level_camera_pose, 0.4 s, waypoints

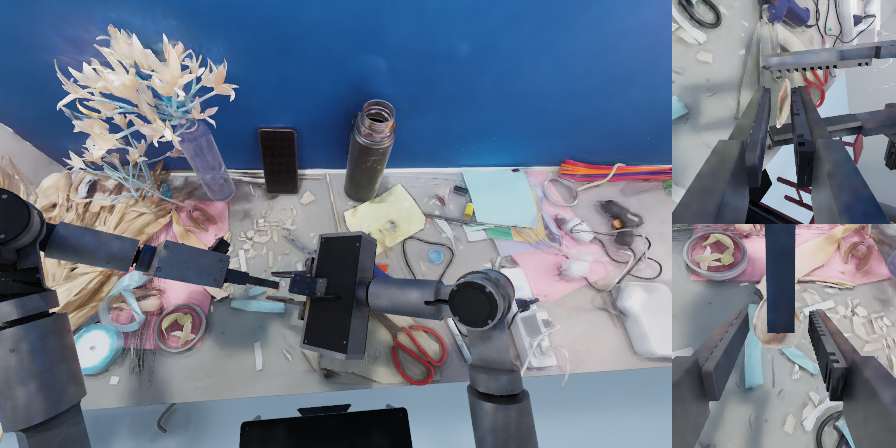R -71 487 118, -75 63 20, 14 -14 98, 33. L -83 484 121, 82 57 -3, 55 -80 -23, 11. Camera 622, 5 90 44, 100 -6 0
R482622280425563520514486598033 L479621280582557497555420477011

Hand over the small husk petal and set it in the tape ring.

R483620279425563520514486598032 L477619280582558497556420478000
